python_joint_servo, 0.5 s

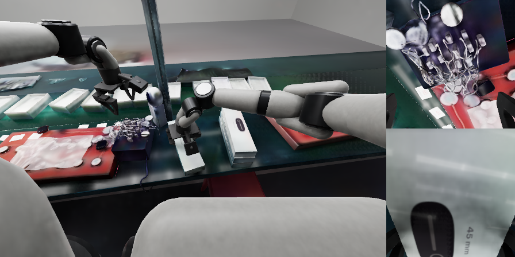R joints -57 11 -68 -86 -52 -42 -70, 452 102 47, 15 5 -99, -33 94 0, 78. L joints -79 69 -69 -97 0 0 -80, 483 305 214, 0 0 -100, -95 30 0, 89. Torso joints 538. Base. Camera 63 59 519, 70 1 -72, 0 -100 -1
right.servo_j([-0.997, 0.192, -1.192, -1.492, -0.910, -0.740, -1.223])
right.gripper.move(0.078)
left.servo_j([-1.373, 1.210, -1.206, -1.693, 0.005, 0.007, -1.399])
left.gripper.move(0.089)
torso.move(0.538)
base.move(0.000, 0.000, 0.000)

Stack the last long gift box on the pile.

right.servo_j([-1.154, 0.405, -1.121, -1.632, -0.700, -0.840, -1.256])
right.gripper.move(0.066)
base.move(0.000, 0.000, 0.002)
